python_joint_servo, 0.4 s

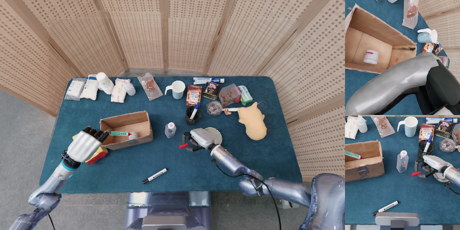R joints 40 -77 10 -98 -74 41 8, 354 -78 129, -34 74 -57, 89 45 5, 15, tips -10 101 109, -31 118 141, -34 76 91, -46 74 79, -60 76 58. L joints 7 -91 -60 -80 -17 -68 172, 368 251 270, 58 -43 -70, 39 -61 69, 15, tips 0 98 109, 20 122 138, 25 79 87, 42 76 78, 55 78 64. Camera 224 -10 866, 36 0 -93, 3 -100 1
right.servo_j([0.695, -1.341, 0.181, -1.712, -1.290, 0.712, 0.143])
right.gripper.move(0.015)
right.move_thumb(-0.010, 0.101, 0.109)
right.move_index(-0.031, 0.118, 0.141)
right.move_middle(-0.034, 0.076, 0.091)
right.move_ring(-0.046, 0.074, 0.079)
right.move_little(-0.060, 0.076, 0.058)
left.servo_j([0.128, -1.583, -1.044, -1.394, -0.304, -1.185, 2.997])
left.gripper.move(0.015)
left.move_thumb(0.000, 0.098, 0.109)
left.move_index(0.020, 0.122, 0.138)
left.move_middle(0.025, 0.079, 0.087)
left.move_ring(0.042, 0.076, 0.078)
left.move_little(0.055, 0.078, 0.064)

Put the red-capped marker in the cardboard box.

right.servo_j([0.734, -1.214, 0.074, -1.464, -1.632, 0.701, 0.306])
right.gripper.move(0.000)
right.move_thumb(-0.010, 0.101, 0.110)
right.move_index(-0.031, 0.117, 0.141)
left.servo_j([0.005, -1.546, -1.090, -1.732, -0.416, -0.420, 3.024])
left.gripper.move(0.000)
